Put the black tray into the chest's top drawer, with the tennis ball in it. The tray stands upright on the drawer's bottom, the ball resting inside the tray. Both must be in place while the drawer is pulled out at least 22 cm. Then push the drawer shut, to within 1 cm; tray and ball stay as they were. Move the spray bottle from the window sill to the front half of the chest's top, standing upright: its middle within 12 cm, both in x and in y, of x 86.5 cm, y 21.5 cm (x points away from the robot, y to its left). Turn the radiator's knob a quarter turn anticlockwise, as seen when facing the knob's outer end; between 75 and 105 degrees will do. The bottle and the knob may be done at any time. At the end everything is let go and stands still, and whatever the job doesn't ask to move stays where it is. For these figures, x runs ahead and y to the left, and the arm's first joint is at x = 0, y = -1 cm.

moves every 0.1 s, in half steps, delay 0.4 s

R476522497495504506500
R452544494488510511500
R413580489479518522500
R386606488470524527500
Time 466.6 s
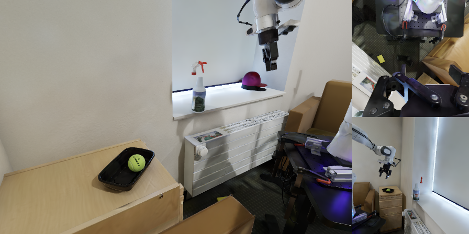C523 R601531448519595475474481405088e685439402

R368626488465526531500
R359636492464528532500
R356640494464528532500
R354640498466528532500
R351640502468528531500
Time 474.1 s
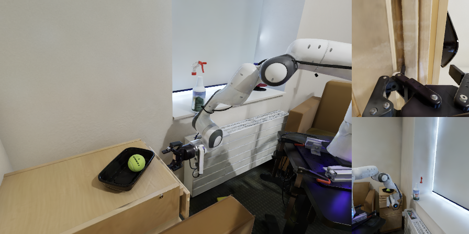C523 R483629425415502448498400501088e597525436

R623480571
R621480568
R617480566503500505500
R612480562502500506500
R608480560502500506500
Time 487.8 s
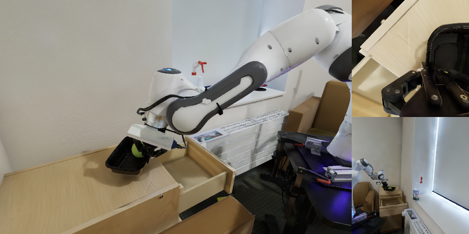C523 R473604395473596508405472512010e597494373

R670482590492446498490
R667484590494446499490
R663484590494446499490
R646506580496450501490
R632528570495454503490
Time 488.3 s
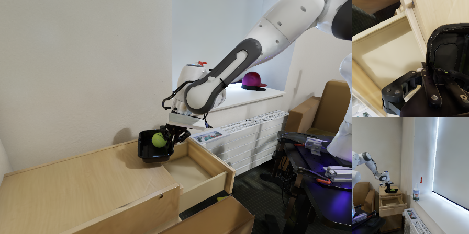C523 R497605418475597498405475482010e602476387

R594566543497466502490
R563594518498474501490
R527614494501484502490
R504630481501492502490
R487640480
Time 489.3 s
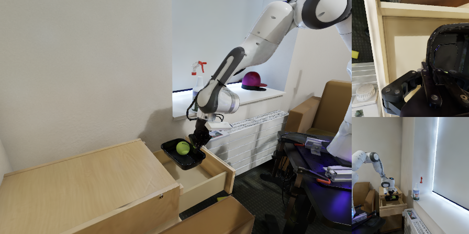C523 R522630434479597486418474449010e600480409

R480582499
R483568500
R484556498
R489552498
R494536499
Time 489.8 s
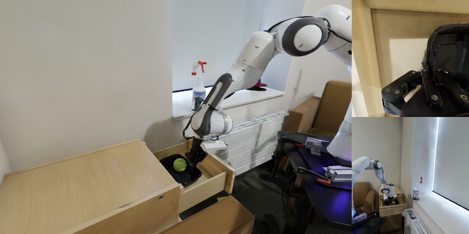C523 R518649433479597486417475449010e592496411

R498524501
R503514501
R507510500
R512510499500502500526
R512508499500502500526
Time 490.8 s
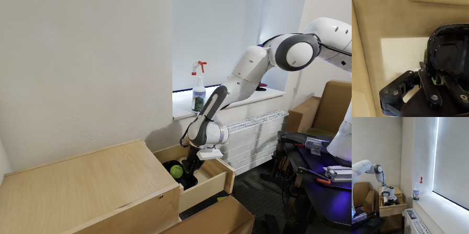C523 R515659432478596486417474450027e590506412

R532384512
R543352514
R554330516
R560340510497498495500
R562358502496496493500
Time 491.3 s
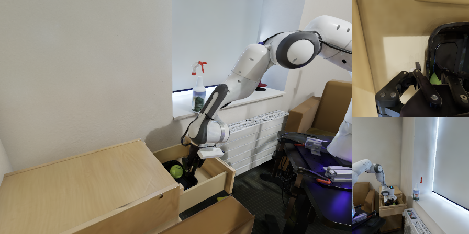C523 R515654434477596488418474450036e592501412

R555404492496496493500
R547444487497496492500
R540474485497496492500
R533488488497496492500
R525490490497496492500
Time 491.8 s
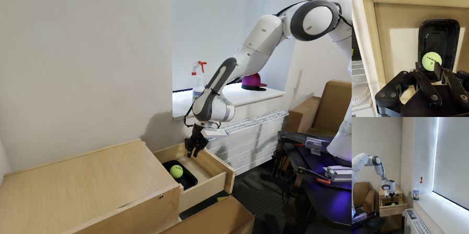C523 R518629439474596488418472451036e598483412

R520488491498496494500
R514486493498498494500
R510486493
R505490497
R502496499
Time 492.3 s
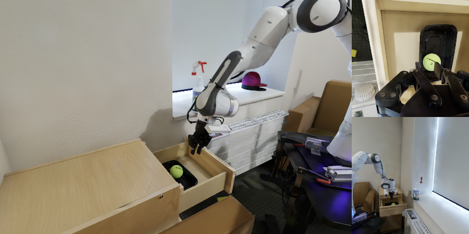C523 R522628437477596487418473450036e600478411

hold
R499504503
R498504501
R498504501
R497504499
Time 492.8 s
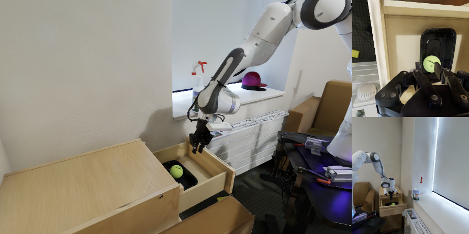C523 R524626437478597486418474450036e601476409

R497504499
R497504499
R498504501
R497504502
R514502510507478503500
R531502520513456505500
R554500533520428508500
R571494544527410511500
R580486547528400513500
R583478548531396513500
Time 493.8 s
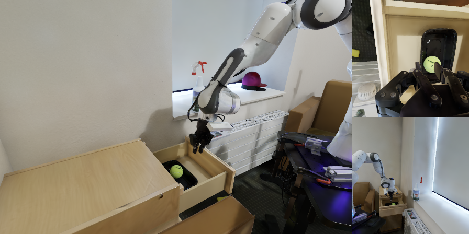C523 R525626437480597487422476443036e602475411

R584474545531392513500
R584474542531392513500
R584474542531390513500
R584476542531390513500
R575500539527398515500
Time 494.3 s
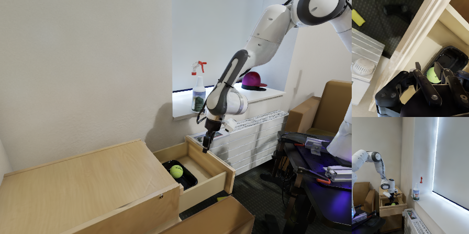C523 R538628446482598491470486406036e606473420

R564522534524406518500
R535566520511434519500
R507606507499458520500
R481628496492478520500
R462636494489490520500
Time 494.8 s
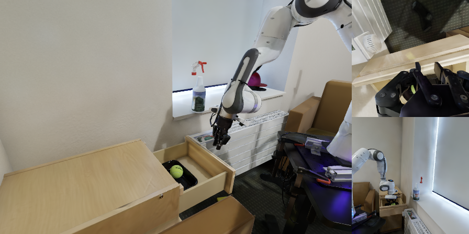C523 R553628453480598494536502407036e615473437

R448608494492496517500
R441576494496500515500
R436542495501500512500
R435518493502500511500
R438506494506500508500
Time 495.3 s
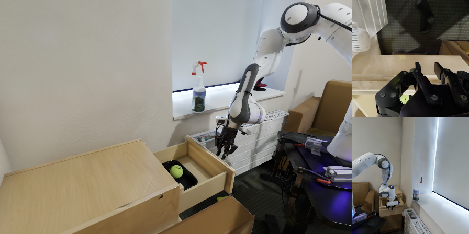C523 R557645451475596485552501415036e619485454

R440502490504500507500
R436502483503502505500
R425502476502502506500
R404502461500502507500
R384502450498502508500
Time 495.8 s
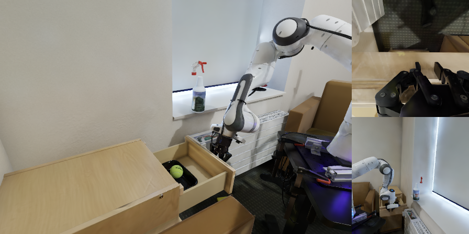C523 R548653447472594483553500415036e616497457

R369502442497502509500
R360502436495504511500
R359502434495504511500
R359504434495504511500
R360504436494502509500
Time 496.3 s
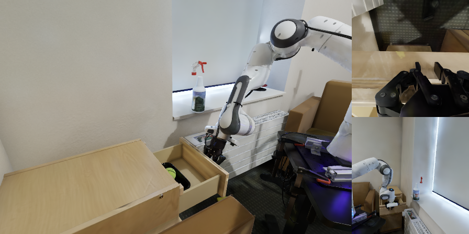C523 R536652440469593482554501416036e610499451

R362504436494502509500
R362504436492504510500
R362504436493504512500
R373504444495504511500
R383506449494504509500
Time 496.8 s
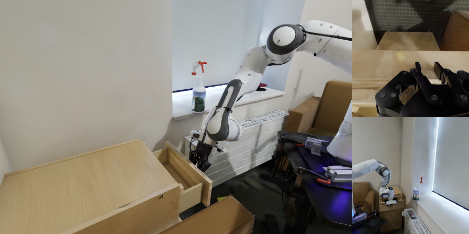C523 R515652427466591478554500416036e601505441

R404504461497504507500
R422504473497504507500
R440504483499504506500
R450504490
R458504495
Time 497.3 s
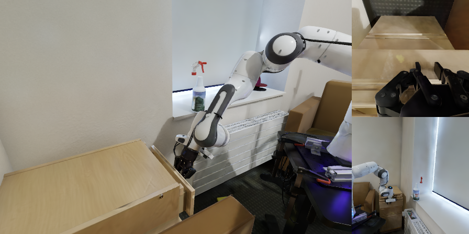C523 R497652415463589475554499416036e595512431

R462502497
R464502498
R466500496
R470500499
R474500501
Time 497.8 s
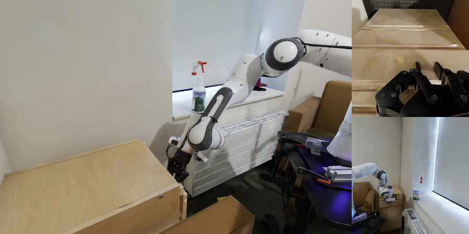C523 R491653412462589475554499416036e593515427

R477500501
R479500502
R481500501
R486498500
R489498502
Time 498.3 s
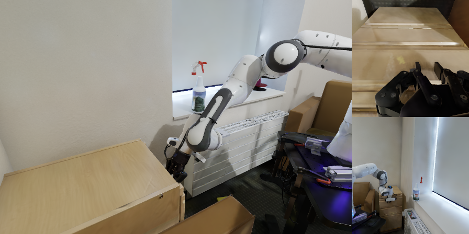C523 R489653412462589475553499415036e592516425

R495498503
R498498504
R498498504
hold
hold
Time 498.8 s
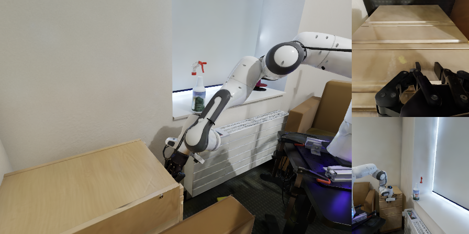C523 R487653412460588475552499415036e592518424

hold
hold
R525486515
R552474530
R588444554498494497505
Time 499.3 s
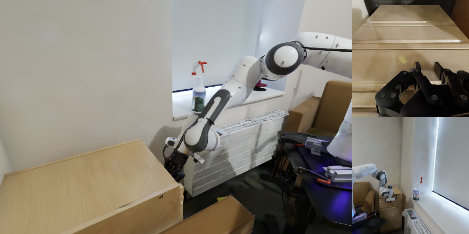C523 R487653412460588475552500415036e592518424

R625416570497486492505
R642376580494474487513
R652346578493462483510
R658330569493452478518
R662326564493448476510
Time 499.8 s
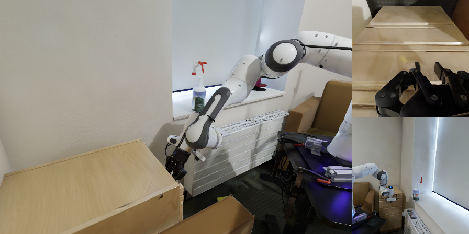C523 R491650418459588475553501415041e595511430

R664330560496448476519
R664338560498448475511
R658348569509450474520
R649354580518450473511
R634364598539452471518
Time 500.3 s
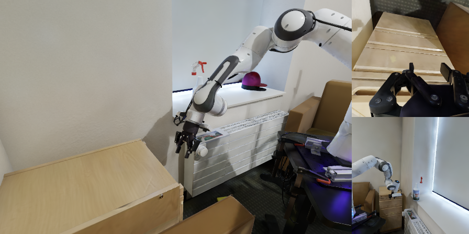C523 R508622436474589462572492431061e609487442

R621368614553454471510
R603380626573456472507
R588388634586460470500
R570402631596468474500
R558414628599472479500
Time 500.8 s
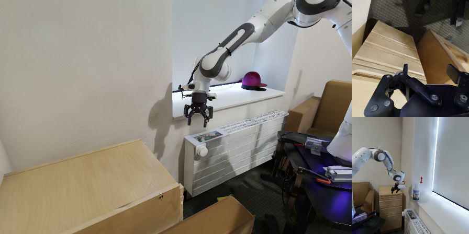C523 R526593454496595469589489456087e622467439

R548426627600476483500
R539434626600478488500
R532440626599476493500
R525442623599476496500
R523442620596474495500
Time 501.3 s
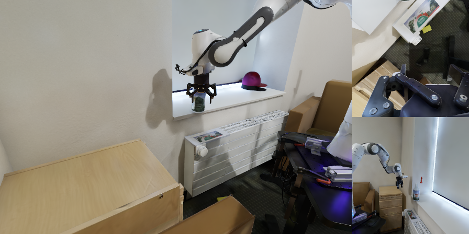C523 R532573480511595530597496476088e625456426

R519442617596474495500
R519452603584478496500
R515462589573480497500
R514482556548488499500
R516496530527494501500
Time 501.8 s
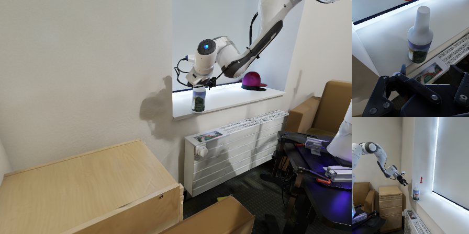C523 R532559505504555583600501494088e622456419

R515502512513496501500
R513502505507498503500
R516504506
R519504507
R518508505
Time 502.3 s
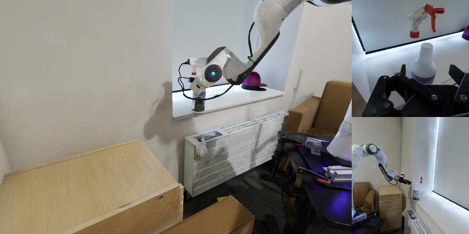C523 R532554515498528596600499502088e618458418

R516508502
R511506498
R505502497
hold
R502496499
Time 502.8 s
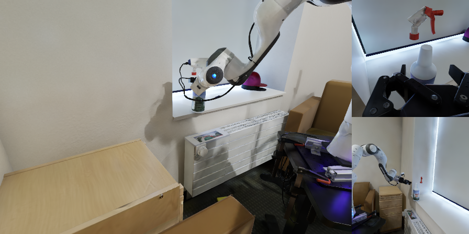C523 R534554516497526597600500503088e618459418

R502496499
R501496497
R501496497
R501496497
hold
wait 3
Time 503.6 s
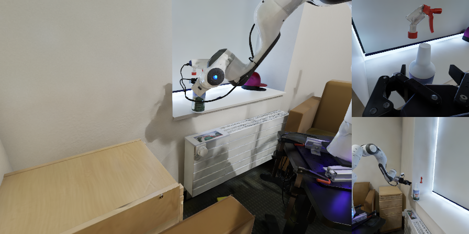C523 R534555516497526597600500503088e618458418

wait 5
R502510532
R505520562
R505528586
R499540602
R489544602498498501491
R481544597498498501491
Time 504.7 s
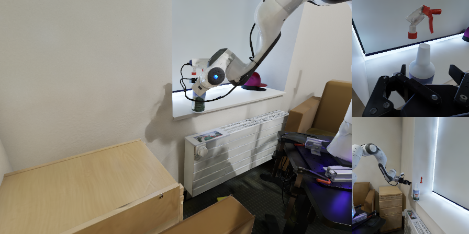C523 R535554517498525597600500503088e618459419

R475542587498498504488
R471540582498496504495
R472532562498496504460
R476526543498496504460
R478522525498496504460
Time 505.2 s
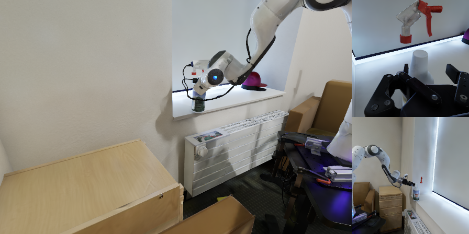C523 R538558533499525597600498501079e616463424

R480518513497496502460
R486518507498498501460
R489518505498498501460
R491518504498498501463
R491518504498498501466
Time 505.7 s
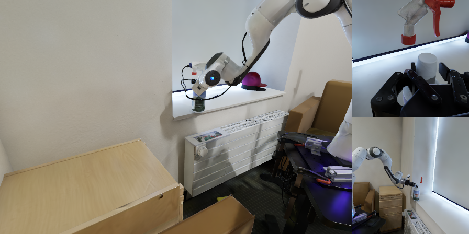C523 R536559539498525597600499502045e614466427

R494498499498498501466
R497478495498498501466
R500460490
R503444486
R502444489
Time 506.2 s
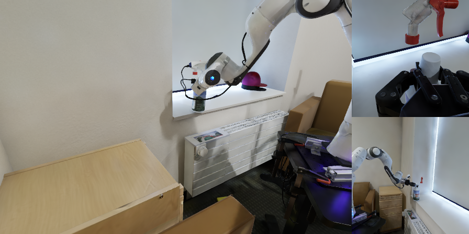C523 R536559538498525597600499502034e614466427

R501446494
R500452500
R499460503
R498468504
R499480503
R499492503
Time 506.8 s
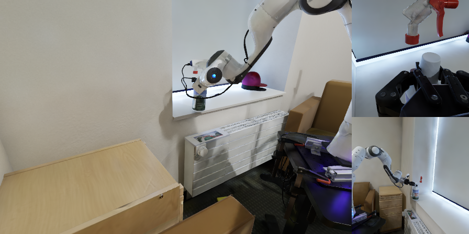C523 R536556536497526596600500503034e616463426

hold
R498504501
R498504501
R497502502
R497502502
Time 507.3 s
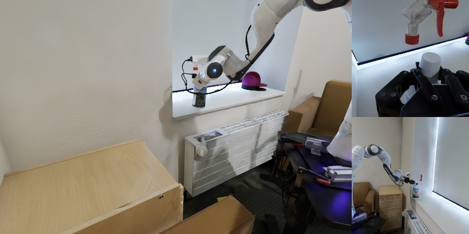C523 R537552536497526596600500503034e618461425

R498502504
R498502504
R497502502
R497502502
R497502502
R498502472500496500490
R499502445500492500490
R504502398500486500490
R509494361501480502490
R512484332502476503490
R514476317505474504490
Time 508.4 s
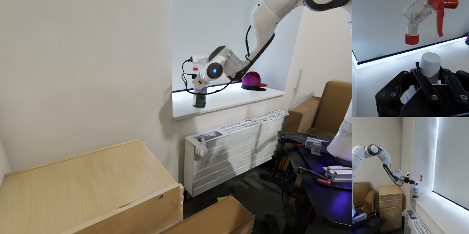C523 R536553535496527596600499504034e618460423

R500472314505474504490
R486472316505472504490
R464472326506472505490
R447472336506472505490
R423474351506472505490
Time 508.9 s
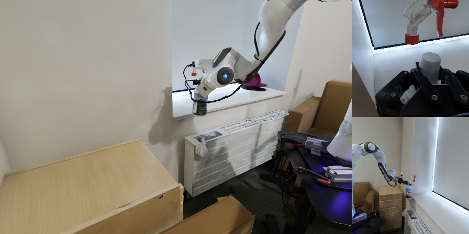C523 R533556510484529595599498517034e621455415

R408476364506472505490
R393478374506474505490
R380482383508476504490
R368488387508476504490
R360494387508476504490
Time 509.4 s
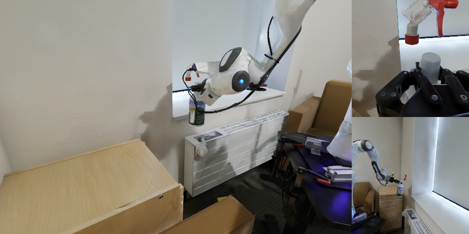C523 R522556477467530590594499535034e625451406

R356500387507476503490
R355502386507476503490
R352504385506476501490
R351504384504474502490
R350506382503474501490
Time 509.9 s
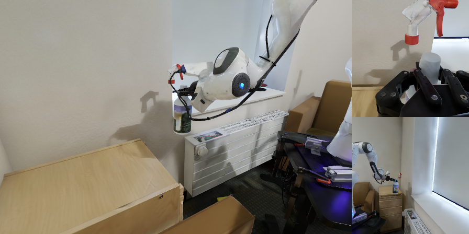C523 R499554450450528582586501552034e619456400

R349508380501474502490
R349508380501474502490
R349510380501474502490
R371526402501478502490
R391542424501484502490
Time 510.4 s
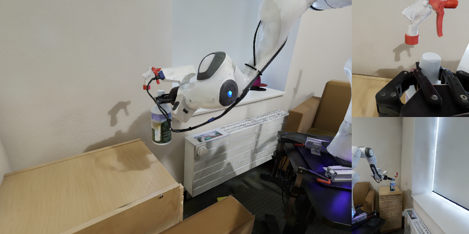C523 R477554429439527574577500564034e610464396

R426564458501490502490
R452578482
R468570495
R476554500
R480534499499496506490
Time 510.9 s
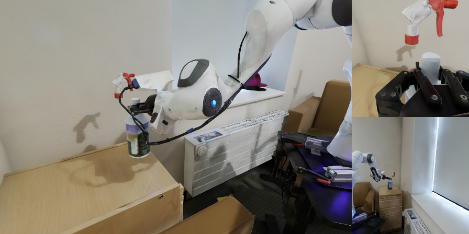C523 R455558408429527565567499574034e599479392

R482522498500498507490
R484510498498498508490
R487508499497498507490
R490508500499498506490
R490508500499498506490
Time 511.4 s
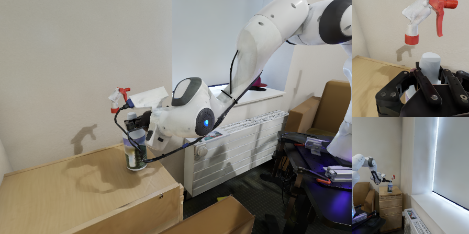C523 R453570408429528565567497574034e595487391

R491508501499498506490
R493508500499498506490
R493508500
R496508501
R498508501
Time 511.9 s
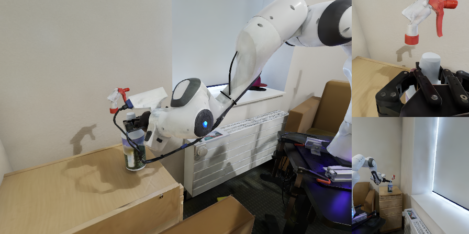C523 R452570407429527565567498575034e595489391

R501508502
R501508502
R503508501
R503508501
R503508501
